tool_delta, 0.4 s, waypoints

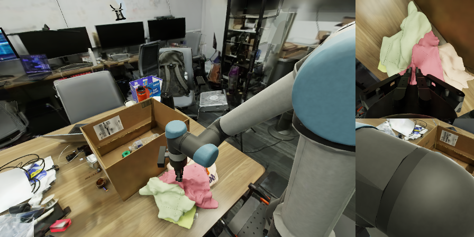R -25 642 424, 1 100 -1, 3 1 100, 10. Camera 765, -3 59 81, 100 5 0

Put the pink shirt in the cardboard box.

R501501497500500500490
